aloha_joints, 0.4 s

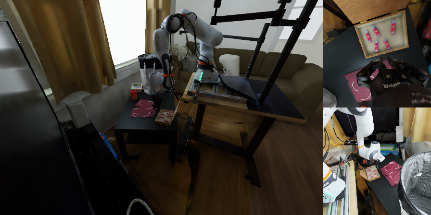R joints 29 60 5 -125 -8 181 51, 336 273 78, -12 2 -99, 20 98 0, 28. Camera -36 1172 744, 29 -78 -55, -94 -35 0
[0.514, 1.048, 0.088, -2.179, -0.139, 3.156, 0.885, 0.32]

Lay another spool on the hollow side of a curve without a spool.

[0.607, 1.127, 0.033, -2.254, -0.124, 3.333, 0.899, 0.31]
